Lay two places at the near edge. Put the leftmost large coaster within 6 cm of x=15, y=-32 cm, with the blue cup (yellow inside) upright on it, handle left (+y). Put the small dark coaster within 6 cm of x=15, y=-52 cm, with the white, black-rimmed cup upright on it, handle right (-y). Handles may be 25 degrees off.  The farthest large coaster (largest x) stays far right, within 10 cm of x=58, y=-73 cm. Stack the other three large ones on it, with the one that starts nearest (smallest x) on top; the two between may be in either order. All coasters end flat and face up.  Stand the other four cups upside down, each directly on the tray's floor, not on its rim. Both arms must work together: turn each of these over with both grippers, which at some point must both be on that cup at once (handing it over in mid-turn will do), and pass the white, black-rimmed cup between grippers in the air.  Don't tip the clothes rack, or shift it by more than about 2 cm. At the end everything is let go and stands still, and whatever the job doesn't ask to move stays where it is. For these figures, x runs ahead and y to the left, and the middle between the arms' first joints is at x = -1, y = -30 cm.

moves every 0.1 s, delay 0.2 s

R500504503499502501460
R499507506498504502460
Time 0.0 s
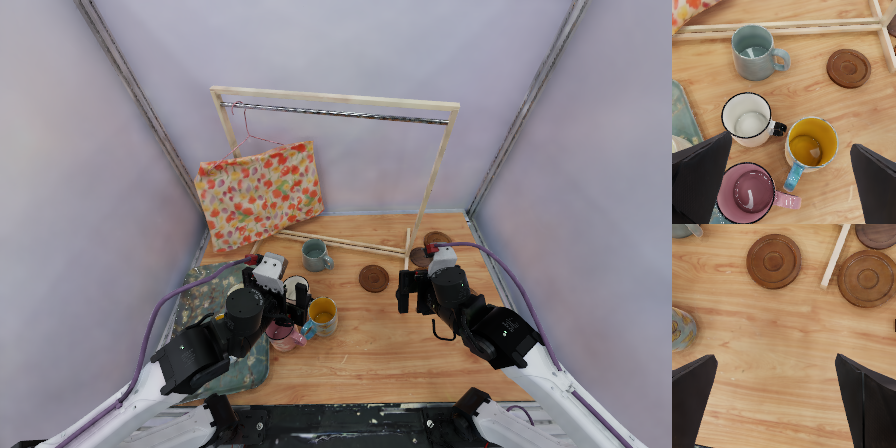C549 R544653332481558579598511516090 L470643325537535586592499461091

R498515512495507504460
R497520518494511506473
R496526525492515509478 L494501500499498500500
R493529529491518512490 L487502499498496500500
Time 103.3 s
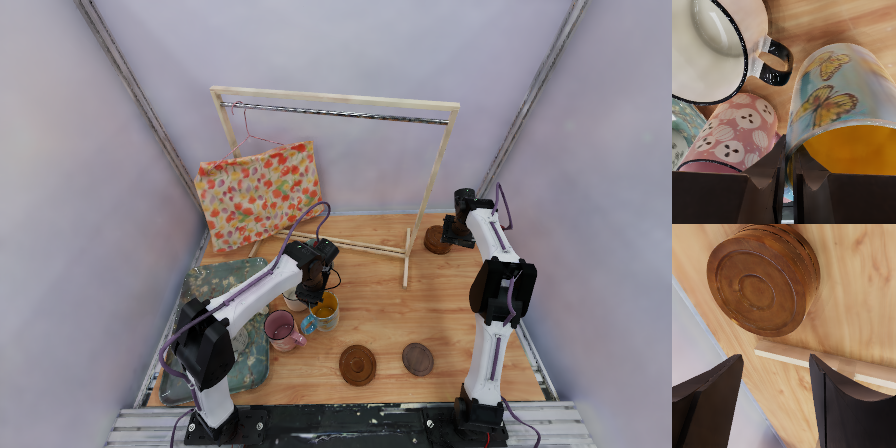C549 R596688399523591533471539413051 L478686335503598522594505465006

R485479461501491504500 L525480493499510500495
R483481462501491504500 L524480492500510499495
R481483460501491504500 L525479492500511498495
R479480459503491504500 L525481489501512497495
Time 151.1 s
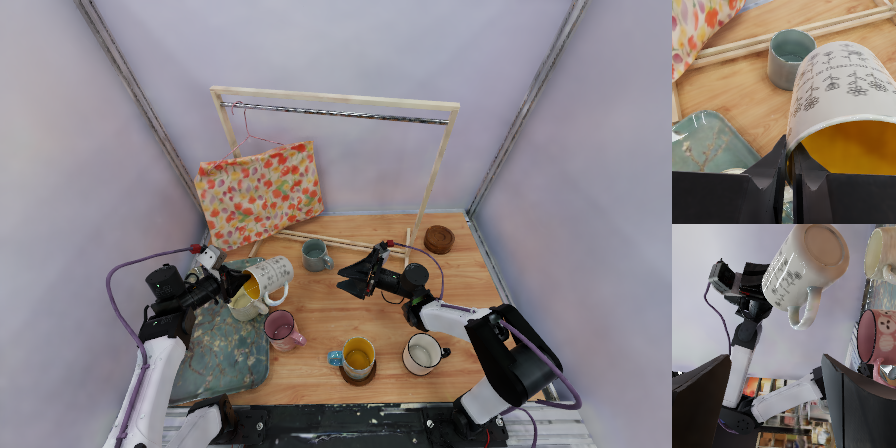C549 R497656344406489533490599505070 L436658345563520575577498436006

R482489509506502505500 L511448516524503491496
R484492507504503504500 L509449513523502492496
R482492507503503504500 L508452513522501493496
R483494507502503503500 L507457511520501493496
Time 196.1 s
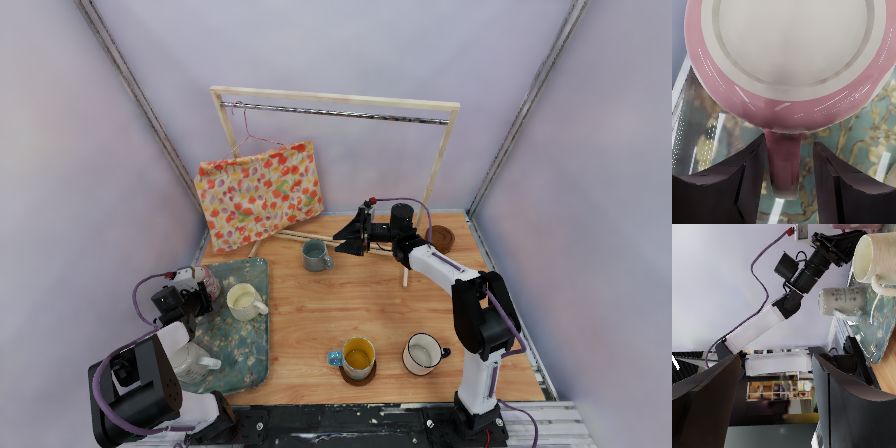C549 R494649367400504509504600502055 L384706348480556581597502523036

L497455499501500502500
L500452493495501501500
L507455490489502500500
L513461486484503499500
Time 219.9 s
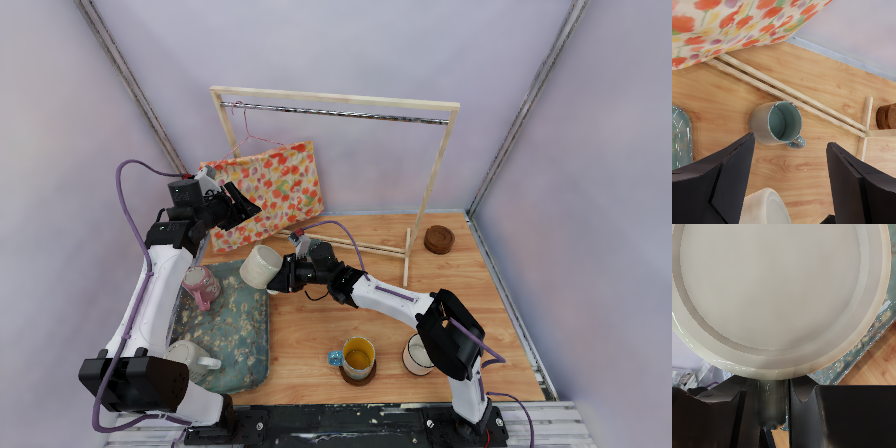C549 R447666342405524520531572562015 L437633379528542586586448498056

R485511506517500489490 L484506496497495504500
R484515503517499487490 L487502498499496503500
R488509509515501489490 L492499499500498502500
R485513505516500488490 L496497499
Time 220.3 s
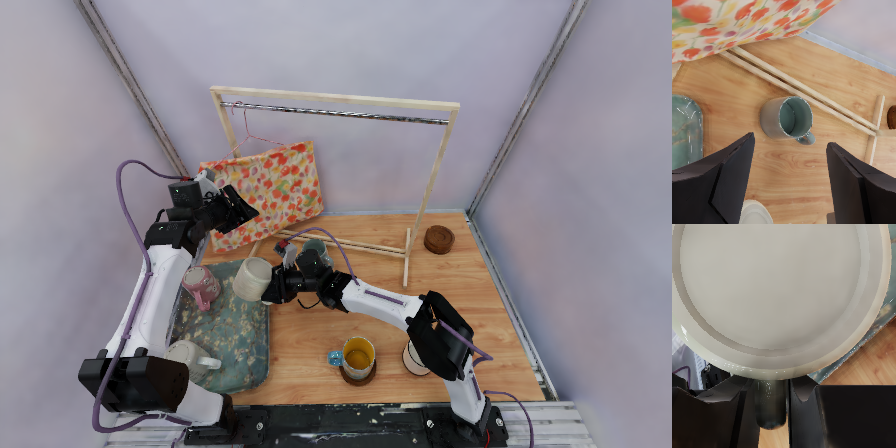C549 R442672337407533515533561572015 L434636378524546585587451503056

R485516504517499486490 L500496499
R488510509516501490490 L501496500
R486514506516499488490 L501496500
R486517503517498486490 L501497500
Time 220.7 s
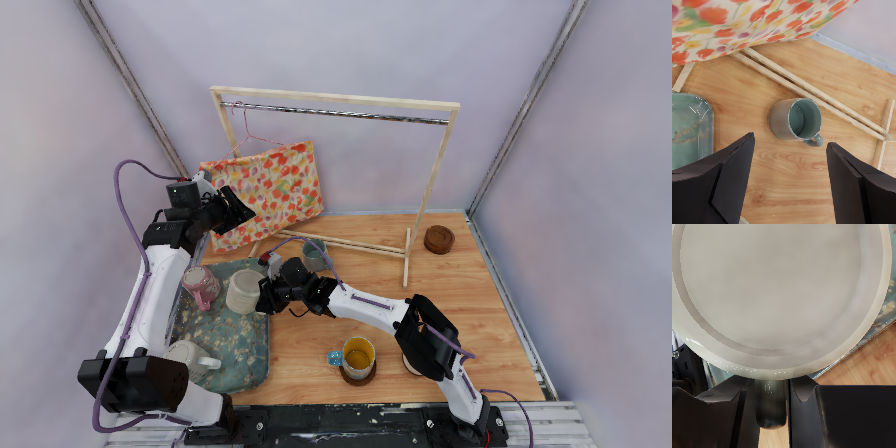C549 R436680332410542513534548581015 L432636378521548585588453505056

R488510510515500489490 L502497500
R486513506517499488490 L501497500
R486517503517498486490 L501498500
R489510509515500489490 L501498500
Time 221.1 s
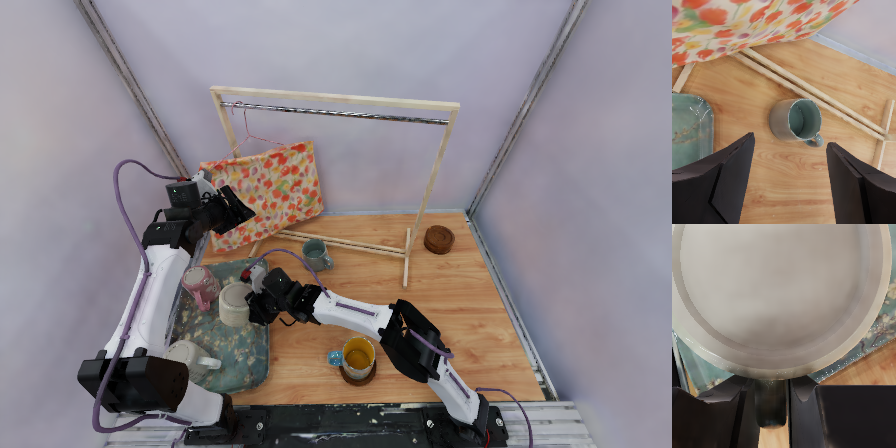C549 R431688327415551510532535588015 L432636378521548585588453505056

R487515506516499488490 L502498500
R489519504516499486490 L502498500
R492511510514501489490 L502498500
R493513509513501490490 L502498500
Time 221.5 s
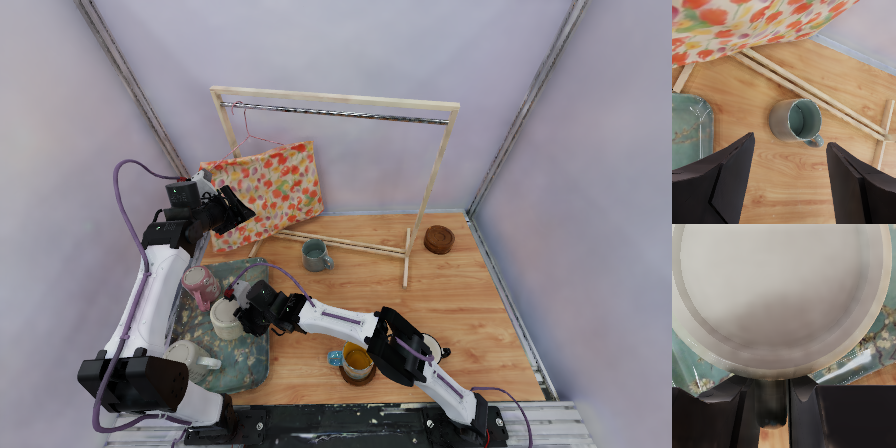C549 R425695321420560510527521594015 L432636378521547586588453505056

R497513510512502490490 L501498500
R497508515512503492490 L501498500
R497507516511504494490
R499506515509504495490
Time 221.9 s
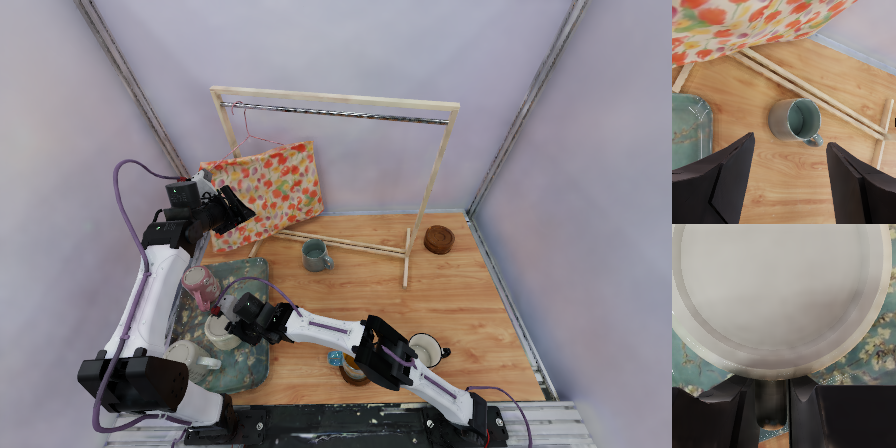C549 R422703318426566510523511597015 L432636378521547585588452505056

R500503516508504496490
R499498518507505498490
R500496518507505499490
R502498518506505500490
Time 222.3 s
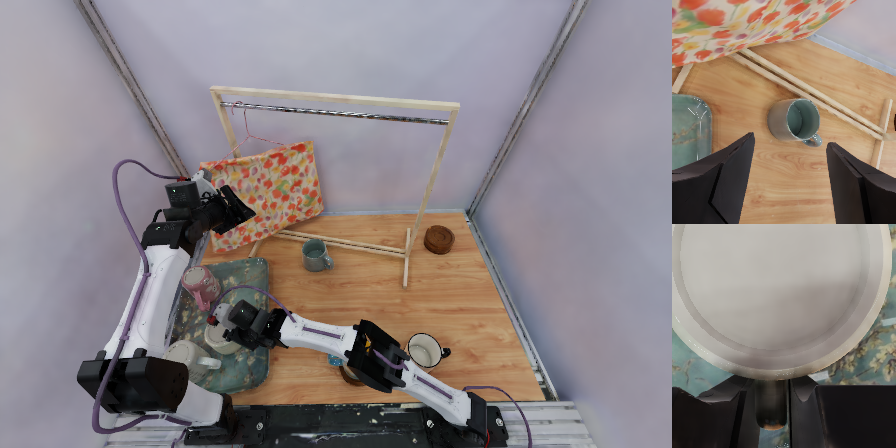C549 R421708316429570512521505598015 L432636378522547586588452504056

R503501517505505500490
R502503517505506500490
R502505517505506500490
R503508517505506499490
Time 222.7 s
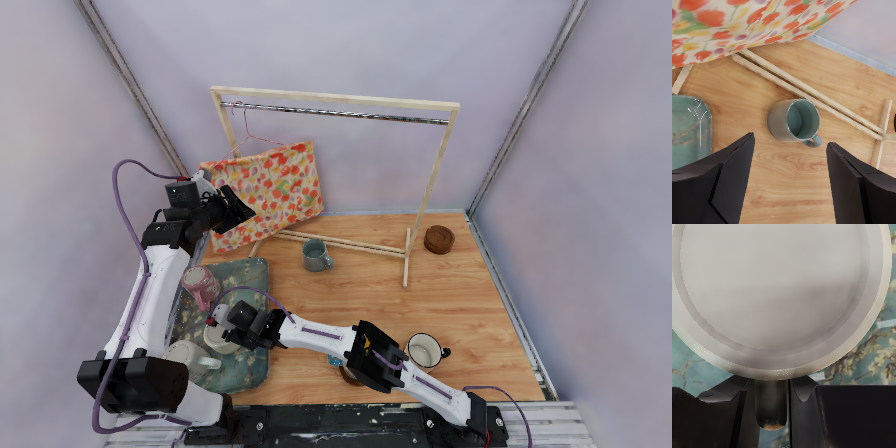C549 R420708317429569512521504598015 L432635378522547586588452504056

R503507517504506499490
R504507516504506499490
R505507515504506498490
R506506515504506498490
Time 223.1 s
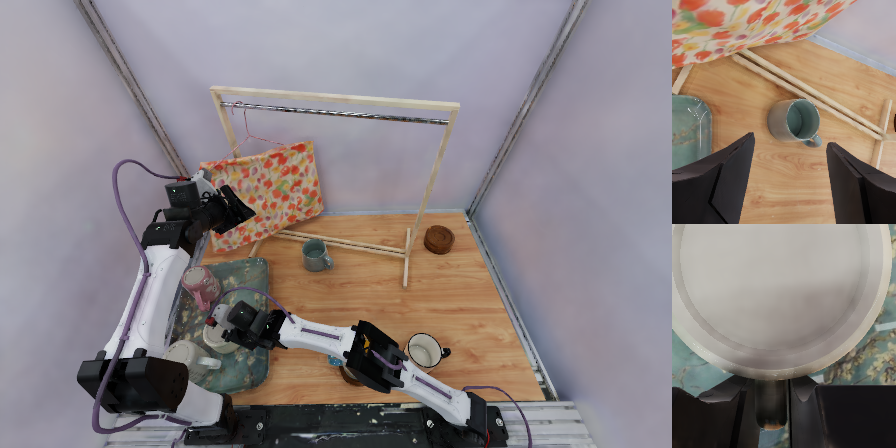C549 R419709317428569513521503598015 L432635378522547586588452504056

R506506515503506498490
R506507515503506498490
R506506514503505498490
R506506512502504498490
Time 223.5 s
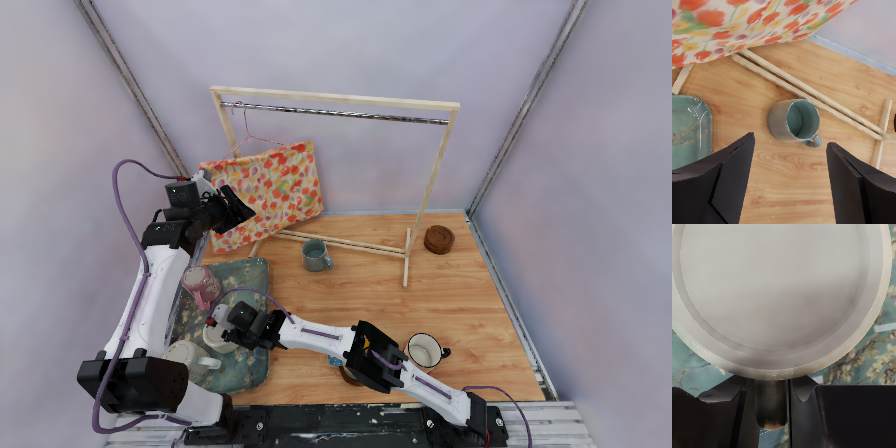C549 R419709317428568514521503598015 L432635378522547586588452504056

R505505509501503498490
R504505505
R504505503
R503504503
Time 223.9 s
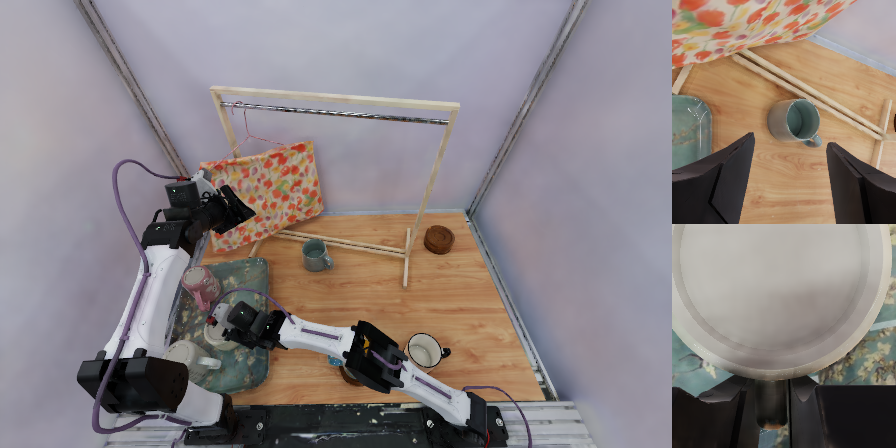C549 R419709319429568517524500597015 L432635378522547586588452504056

R503504502
R503504502
R503504501
R503504501
R503504500
R503504499
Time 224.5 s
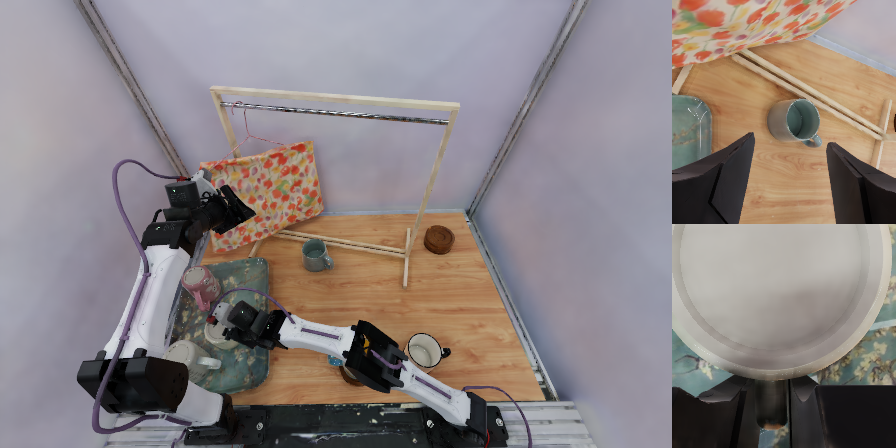C549 R419709320429568518524499597015 L432635378522547586588452504056

R503504499
R503504499
R502504499
R502503499
R502503499
R502503499
R502503499
R502503499499500499537 L500500500500500500481
R502503499499500499537 L500501500500500500481
R502503499499500499533 L500500500500500500486
R498497497
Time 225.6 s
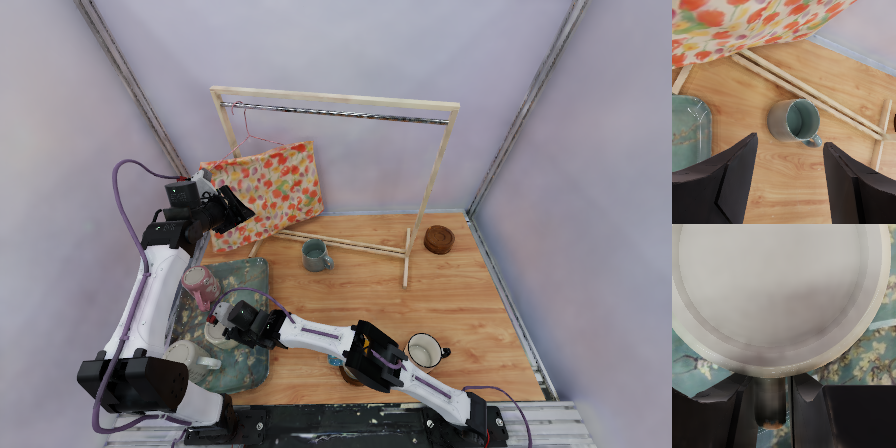C549 R419709320429568518524500597018 L432635378522547586588452504051

R494490495501499503500
R493488496501499503500
R494489496501499503500
R494489496501499503500
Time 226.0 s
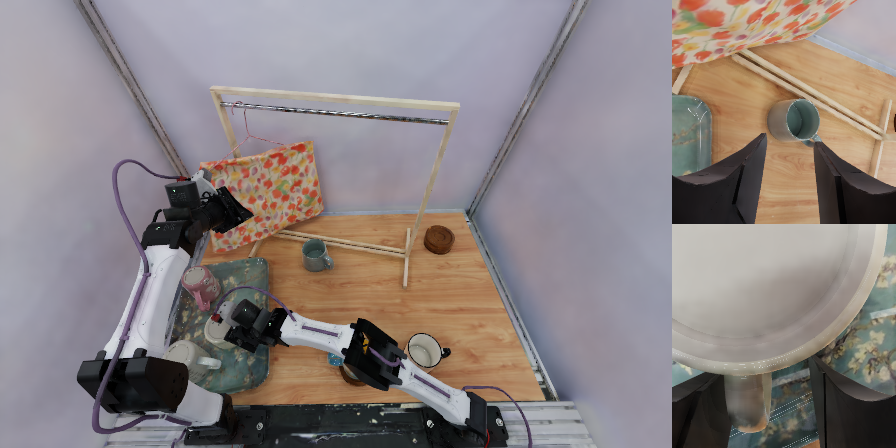C549 R422713322432571518526500597051 L432635378522547586588452504037

R494489497501499503500
R493475499502499506500
R492461501503500508500
R491448504504500510500
R491436505505500511500
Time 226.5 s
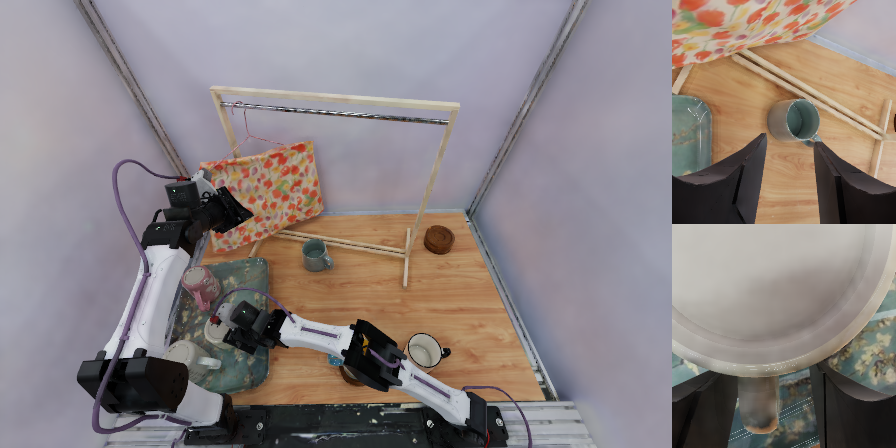C549 R421713320431570518525500597051 L432635378522547586588452504037

R495434503505500511500
R501438501504500509500
R511440499500502508500 L504506502498500502500
R521445497497504507500 L507511503497500504500
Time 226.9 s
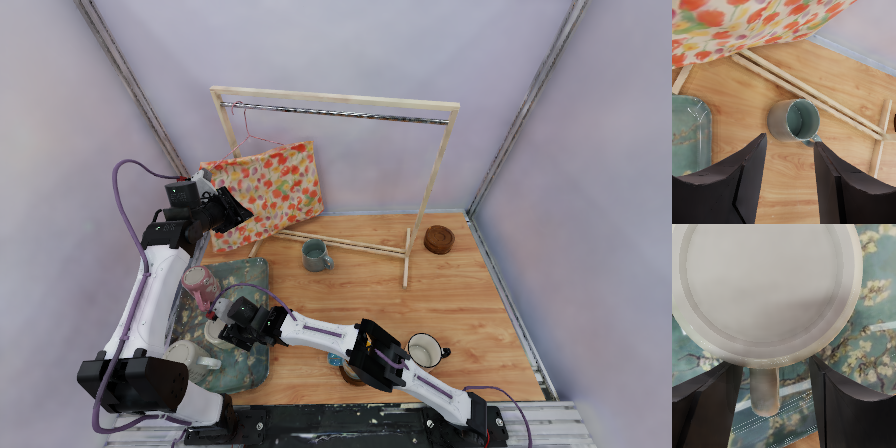C549 R419703321427566519525499597051 L432635378522547586588452504037

R530456497492507507500 L514522507494500507500
R534461499488510508500 L520533511491499511500
R532468503486511509500 L523544515488499514500
R530472507485512511500 L521554516485499516500
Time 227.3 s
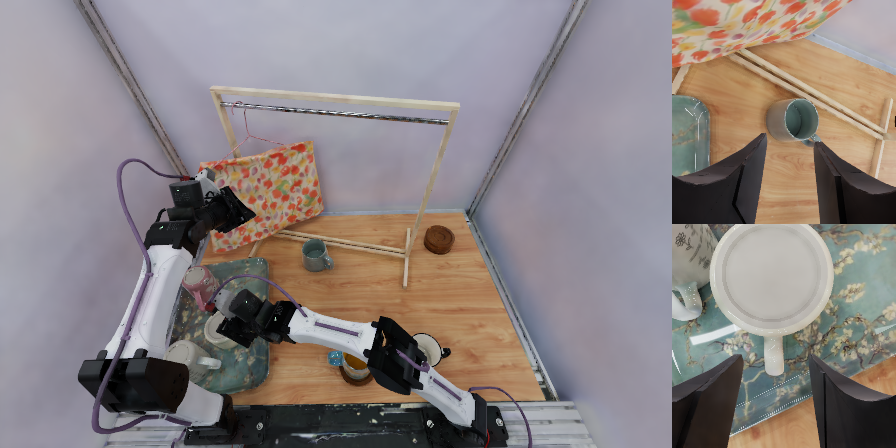C549 R424689319424562520528503596051 L435636378521547586589454503037

R527476508486512511500 L517557515484498517500
R526479506485511511500 L515556513485497518500
R524477504486511511500 L516553512485497519500
R524477504486510512500 L516552510486498519500
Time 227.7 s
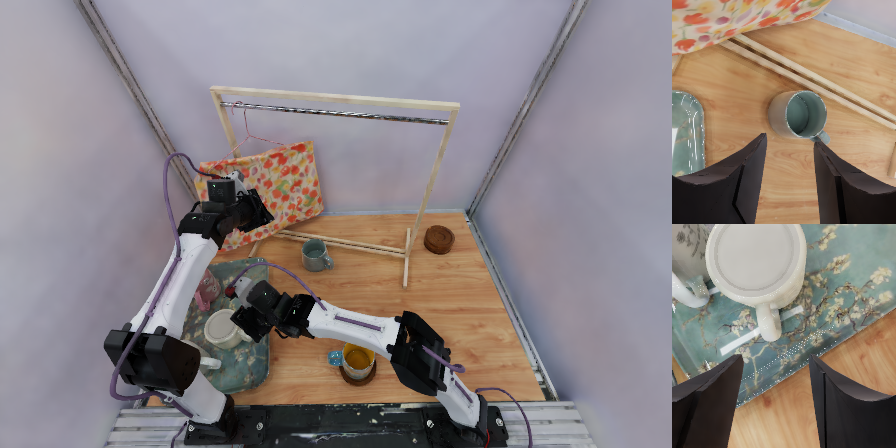C549 R434682321423560522539516591051 L445646383518557580593463505037

R525476504486511512500 L516553510485498519500
R526477505486511512500 L514556509485498520500
R525478506486511512500 L513555508484498520500
R526478505486511512500 L513556506485498520500
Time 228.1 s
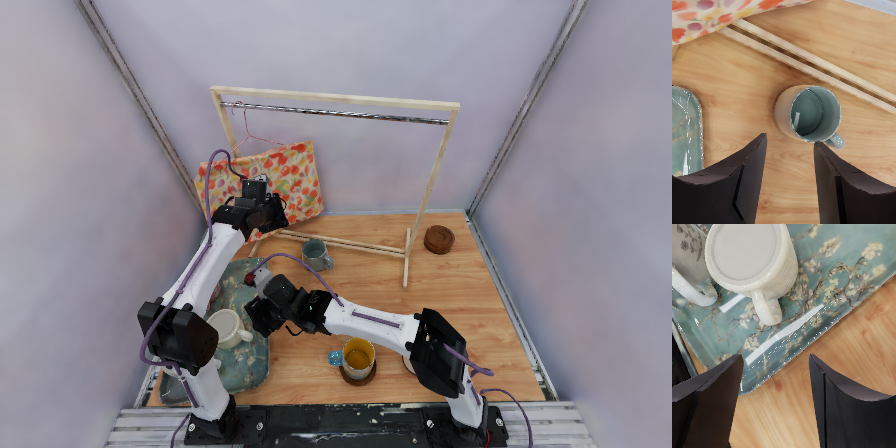C549 R441678323421557524547530583051 L454657388511566574597476507037

R526479505485511512500 L512557504484498520500
R526481504485510511500 L510556502485498519500
R526480504485511511500 L506558500486498517500
R526481504485511511500 L502561498487498516500
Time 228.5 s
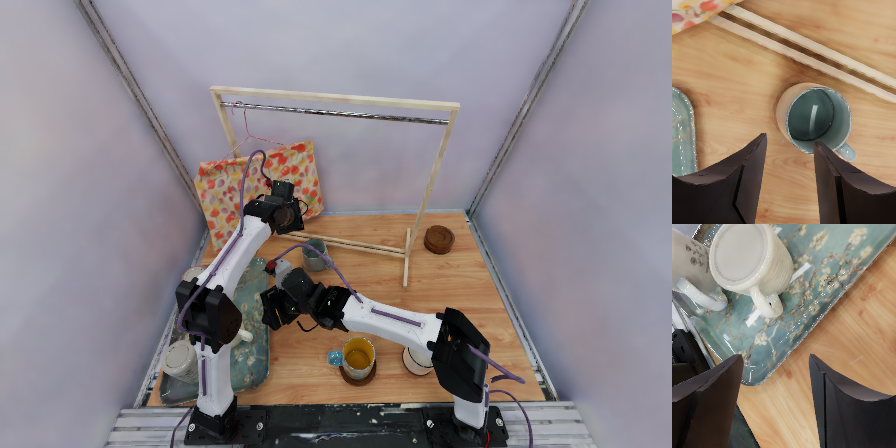C549 R449673325420553526553544572051 L462669393503574567599489508037

R525483503486510511500 L499558496488498515500
R529477504485512512500 L496543496491498512500
R532472505483514514500 L494529495493498509500
R534469505483514515500 L492517494495498508500
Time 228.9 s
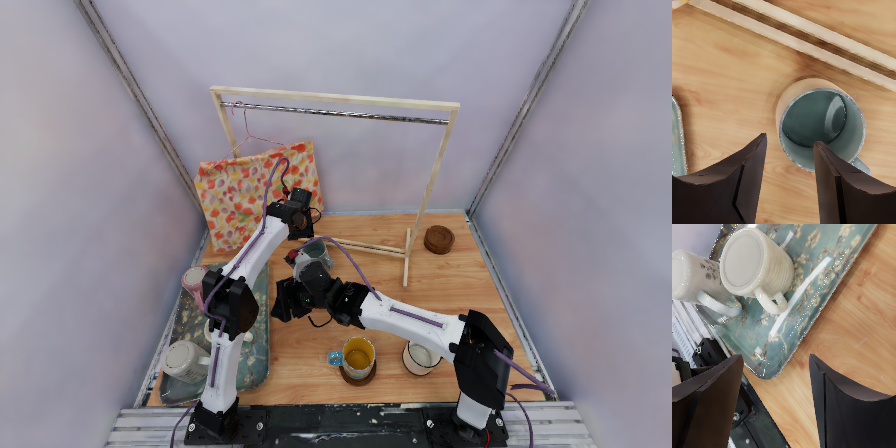C549 R457668327418550529556557559051 L466682395496579561600499508037

R531470505484513515500 L491513495496498507500
R525476504486511513500 L491513494496498507500
R516488501489507508500 L492515494495499507500
R513494500490505506500 L493515494495499506500
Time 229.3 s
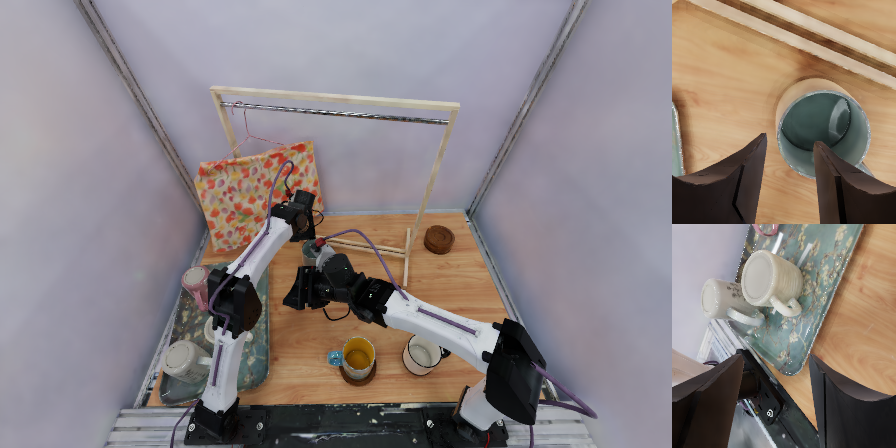C549 R466660330417545534556570544051 L466684395494580560600501508037

R513496500491505505500 L496513495496500504500
R515496501492505505500 L498509496497500503500
R515495501493505505500 L499503498
R514495500494504504500
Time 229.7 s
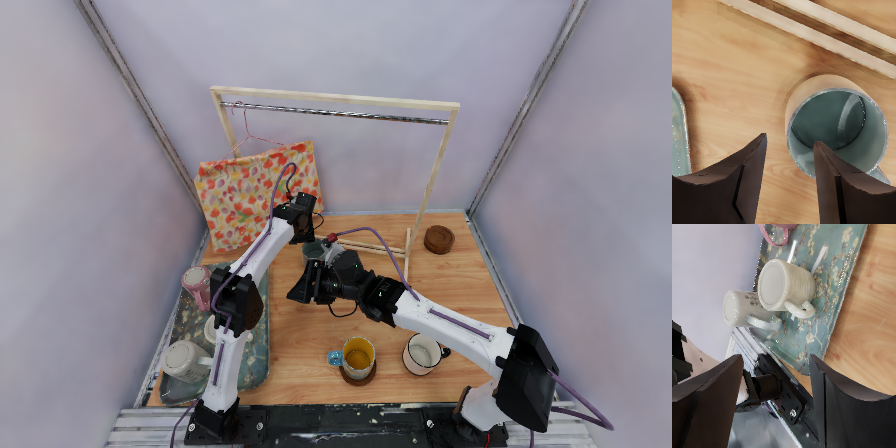C549 R470655331417541537553578533051 L464687394490582557599505510037

R512497500494503504500
R512498500494503503500
R512499500494503503500
R510501499495502502500
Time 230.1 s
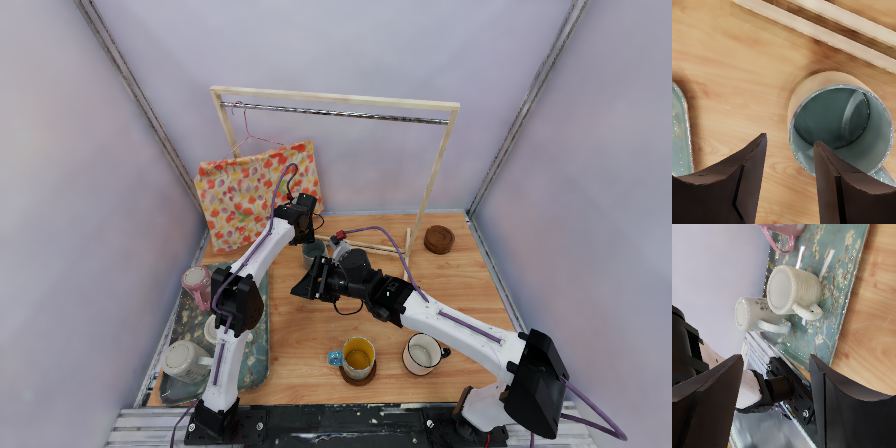C549 R473652332417539539551581527051 L464688393489582556599507510037

R508504498496501501500
R507506498496500500500
R506508499497500499500
R506508499497500499500
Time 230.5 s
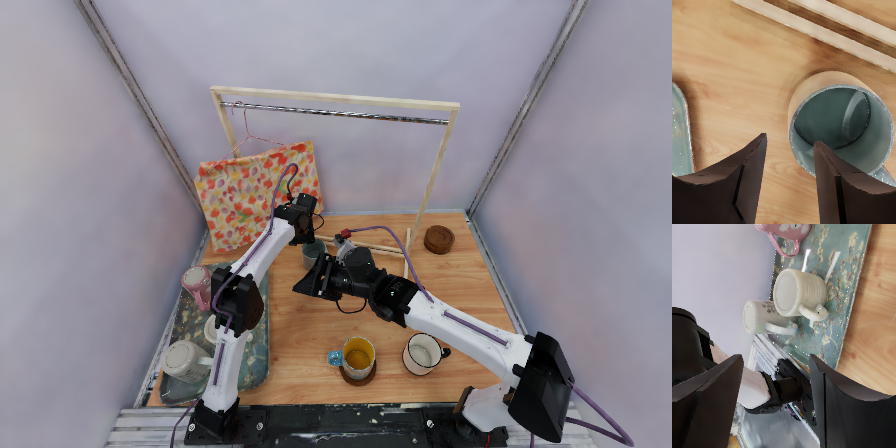C549 R474650332417538541550583524051 L464688393489582556599507510037

R506508499
R505507499
R504504498
R502501498
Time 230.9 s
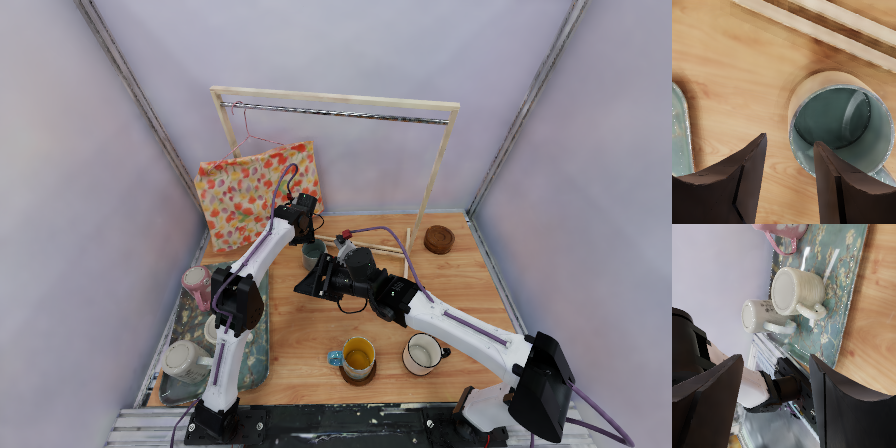C549 R475652333417539540550583523051 L464688393489582556599507510037

hold
hold
hold
hold
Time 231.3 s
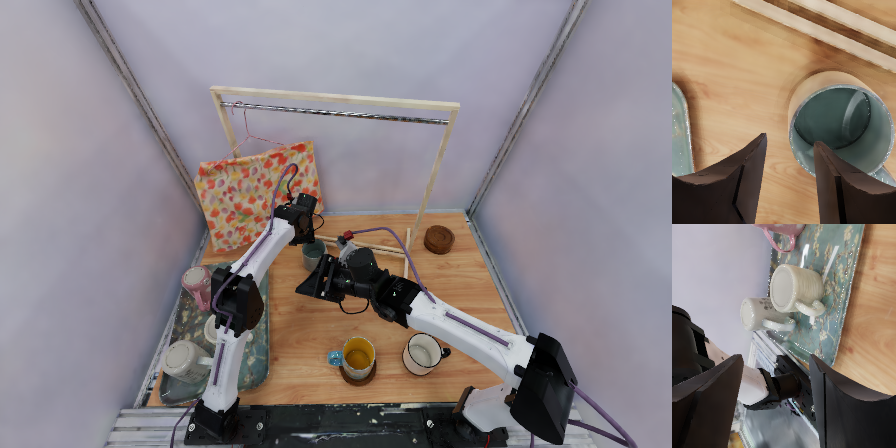C549 R475652332417539540550584522051 L464688393489582556599507510037

L500508501
L499516502
L499525502
L498530500
L499527499
L500517501
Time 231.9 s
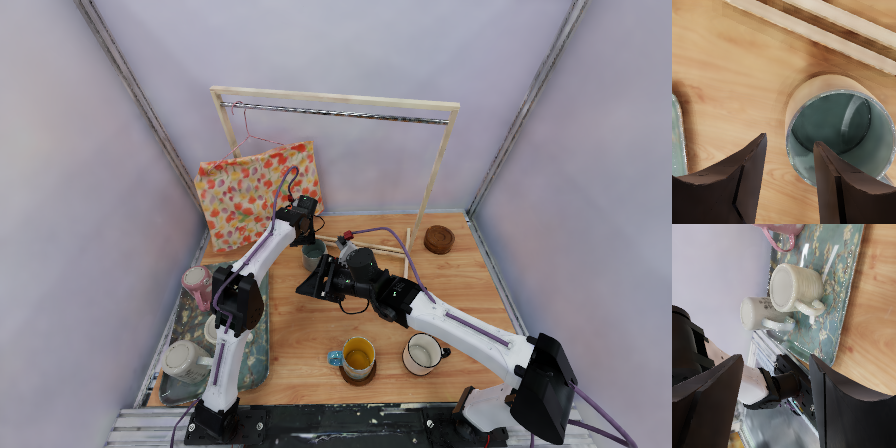C549 R475652332417540539550584522051 L464692394489582556599507509037

L500513501
L500511501
L500513499
L499513498
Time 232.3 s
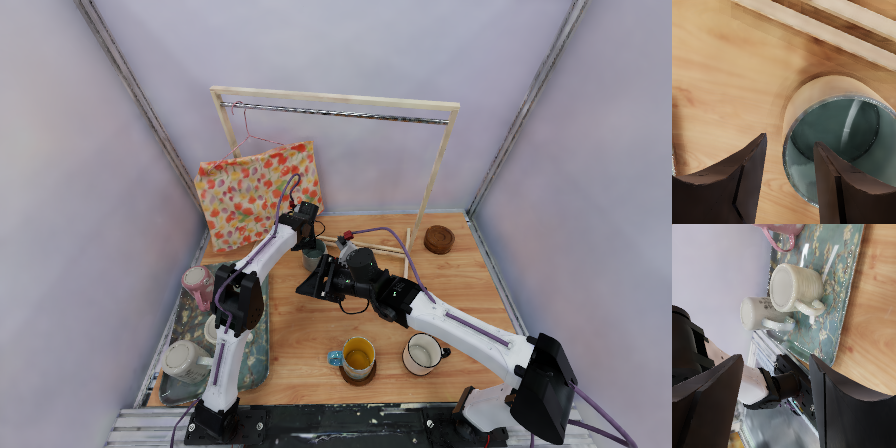C549 R475652332417540539550584522051 L465697394489582556599507509037

L499513497
L499513497
L498513497
L498510497
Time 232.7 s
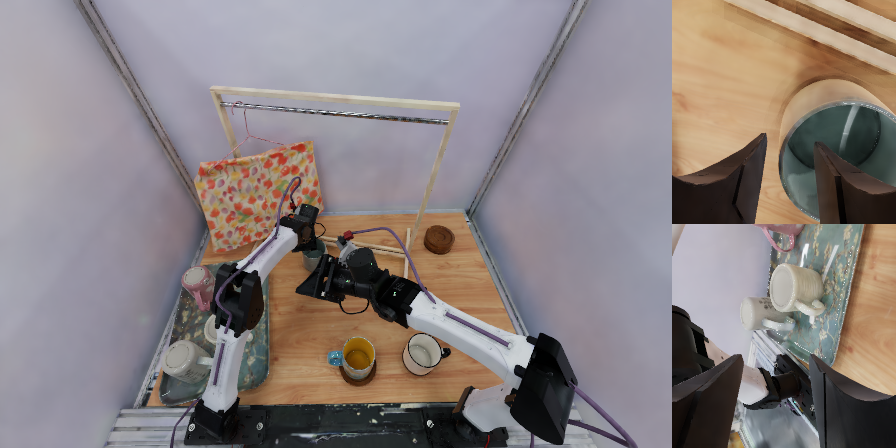C549 R475652332417540539550584522051 L465699395489582557599507509037

L498508497
L498507496
L498507495
L498505495
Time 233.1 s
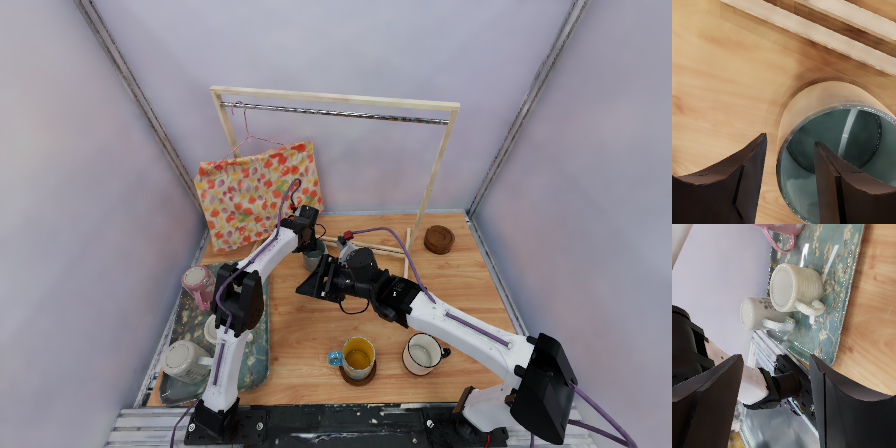C549 R476652332417540539550584522051 L465701395489581557599507509037

L499500498
L500496500
L500496501
L500496500
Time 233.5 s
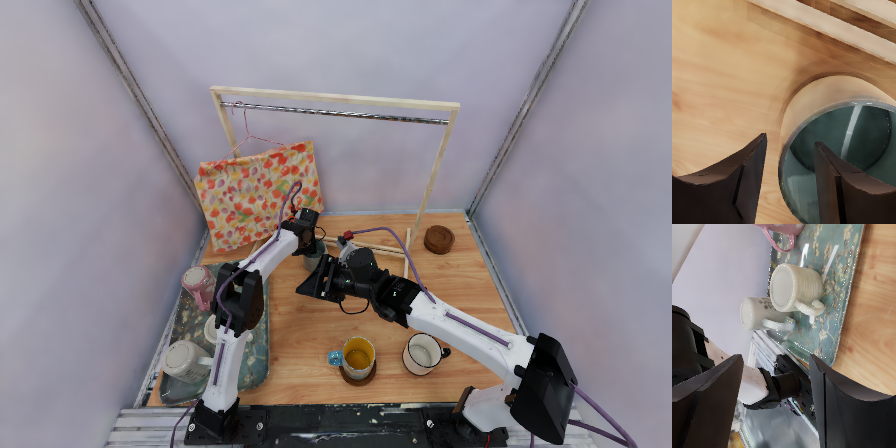C549 R476652332417540539550584522051 L464704394489582556599508509037

L500496500
L500496500
L500496500
L499496500
L500496500
L500496500
L500496500
L500496500
R500500501500500500519 L500496500501500499464
R500500500500500500518 L500497500501500499464
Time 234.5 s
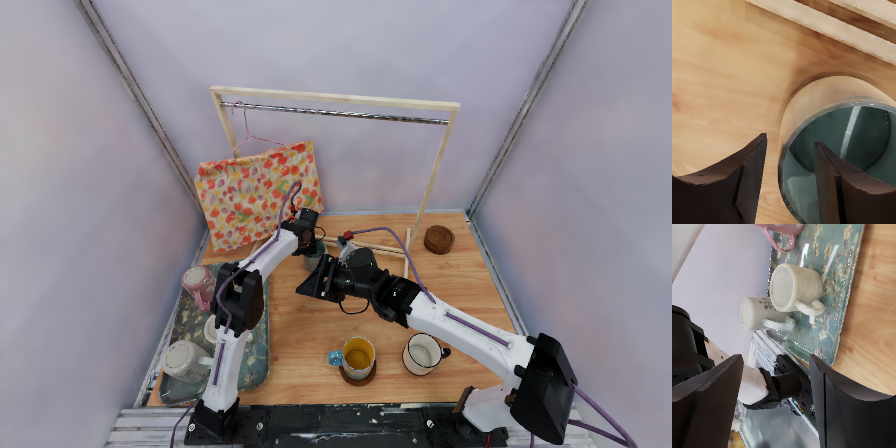C549 R476652332417540539550584522051 L464704394489582556599507509037

R500500500500500500513 L500497500501500499477
L502497502501499499495
L502497502501499499495
L502497502501500499495
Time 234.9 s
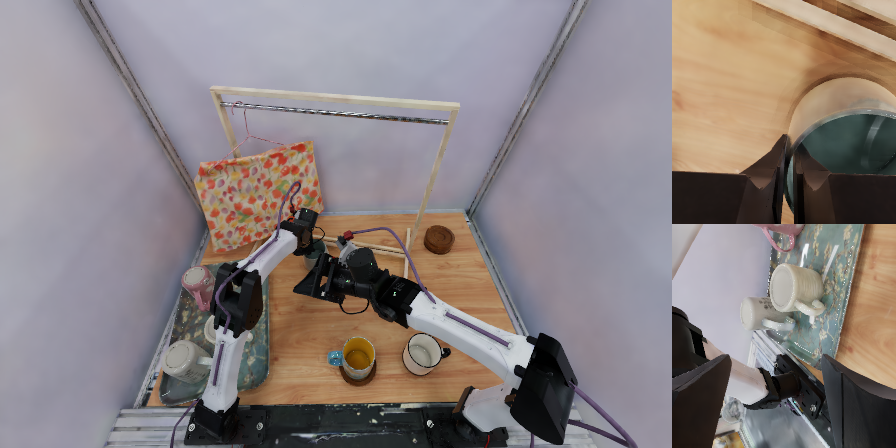C549 R476652332417540539550584522069 L464704393489582556599507509007

L502497502
L502497502
L502497502
L502497502
L503483505504500498495
L505468508506500497495
L505467508507500497495
L504460508507500496495
L503457507508499496495
L501453502510500492495
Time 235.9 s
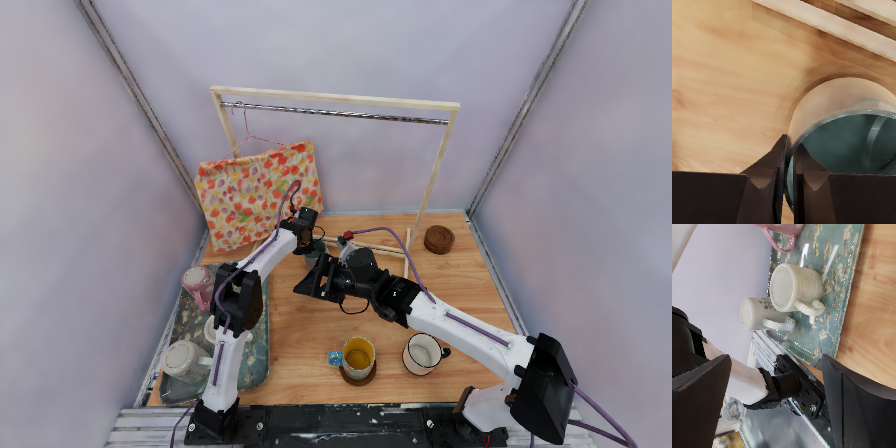C549 R476652332417540539550584522069 L464702393489582556599507508007

L499450498512500488495
L497452493514501484495
L495458493515501481495
L496466495517501478495
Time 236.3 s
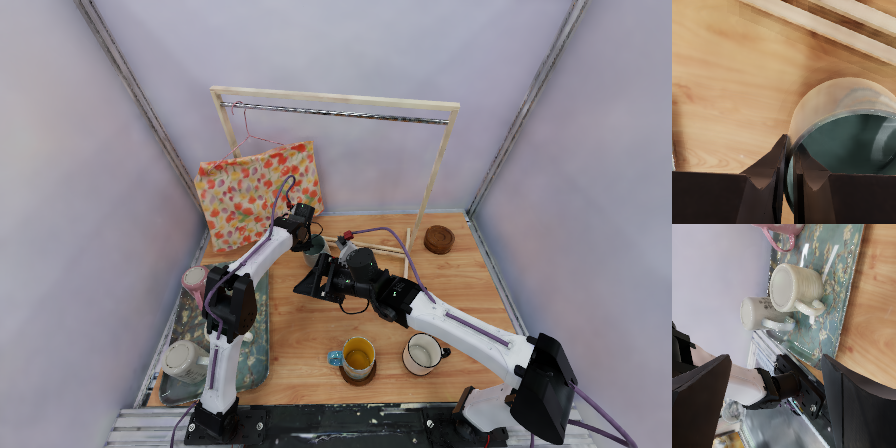C549 R476652332417540539550584522069 L464695392493581558600503508007

L499471496518501476495
L501471496520502475495
L505467498521503473495
L507461500523503472495
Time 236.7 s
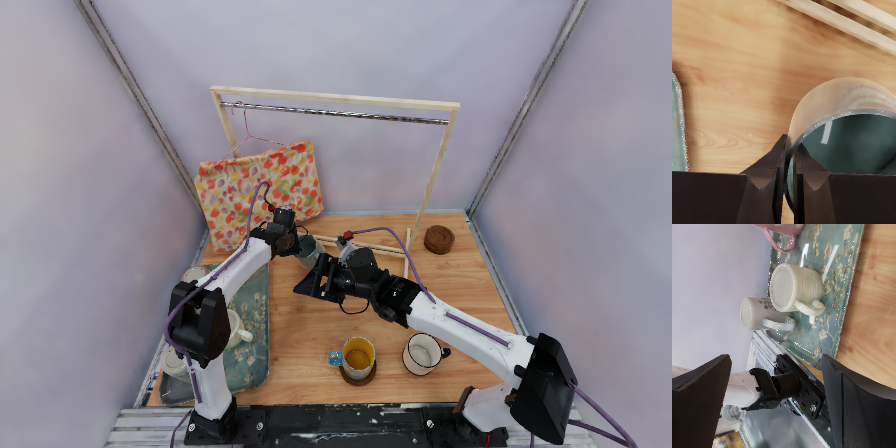C549 R476652332417540539550584522069 L459687384504576565599488508007

L507458501524503471495
R504497499499501502500 L507457501524503471495
R508494498498502503500 L507457499524504471495
R515488496495504506500 L507457499523504471495
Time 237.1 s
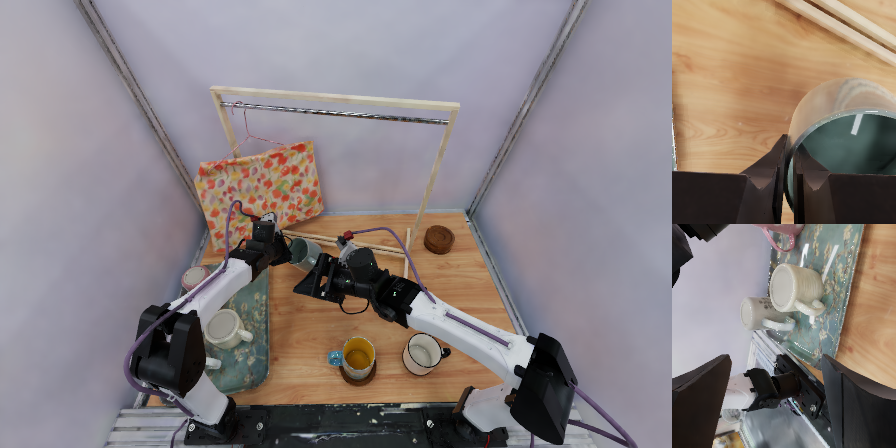C549 R476652332417540539550584522069 L456683376520564575594466505007

R521478494494505509500 L506456497523505470495
R525468494492506514500 L506452497524505470495
R525464495490507517500 L505449495525505470495
R521466498487508518500 L506446494526505471495
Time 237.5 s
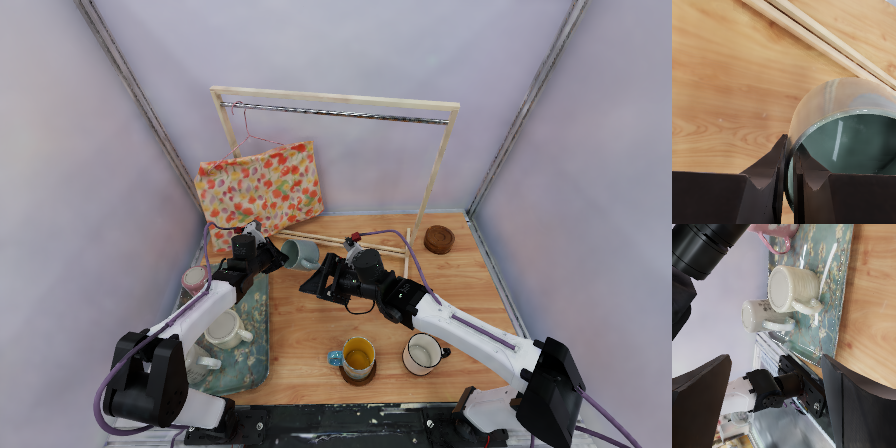C549 R479653333418541541550585516069 L454679372530550581586448500007

R515469501486508518500 L505443492527506471495
R506471506486507519500 L504442491527506471495
R500473510487507519500 L502442489527506471495
R492475515488507519500 L501442487527505472495
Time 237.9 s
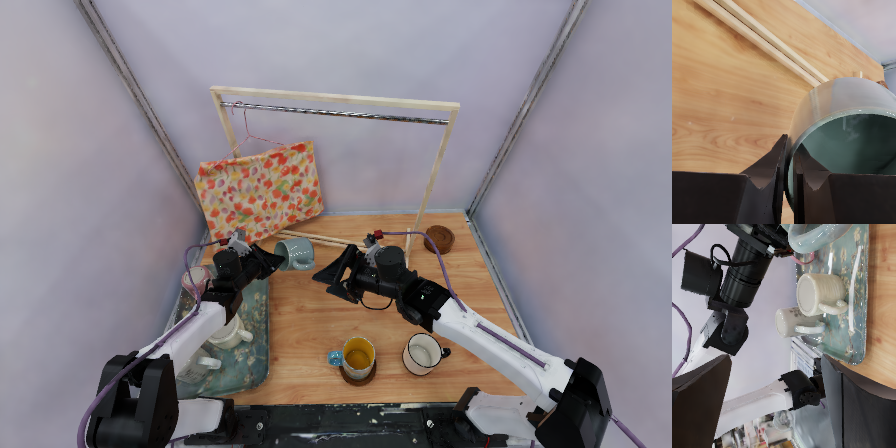C549 R487645334418534546539592501069 L452673367538530587572431492007

R487477517489507518500 L500443486527505473495
R486483515492505514500 L501448489523505479495
R484485514495504510500 L501452491521504483495
R483482512499503508500 L501457492518503486495
